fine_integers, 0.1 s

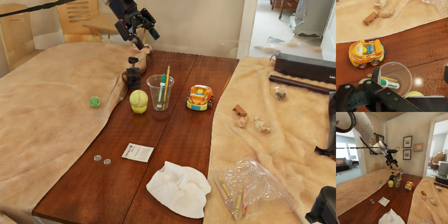R 677 39 250, 2 -67 -74, -100 -2 -1, 88. Camera -34 -444 595, 70 41 -58, 51 -86 0
67691,3916,25023,18135,-17790,7142,8810

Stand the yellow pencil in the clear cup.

66619,3422,25372,18235,-17658,7066,8796
